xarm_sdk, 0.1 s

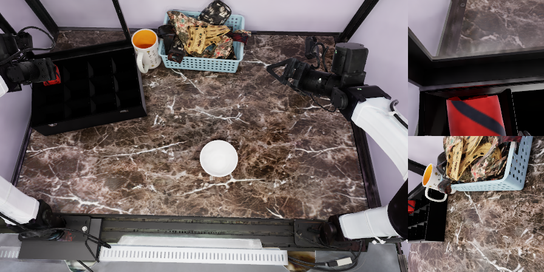R 424 -239 202, 54 69 -48, 18 -65 -73, 95. L 487 506 106, 62 15 -77, 19 -98 -4, 61. Camera -6 -36 824, 36 1 -93, 3 -100 0
right.set_servo_cartesian([423.8, -239.1, 202.1, -123.3, -28.4, -20.7])
right.set_gripper_position(850)
left.set_servo_cartesian([486.6, 505.5, 105.8, -177.3, -39.6, 9.4])
left.set_gripper_position(543)

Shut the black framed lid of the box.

right.set_servo_cartesian([423.8, -239.1, 202.3, -123.3, -28.4, -20.7])
left.set_servo_cartesian([491.9, 486.1, 158.1, -158.0, -37.9, -15.7])
left.set_gripper_position(545)
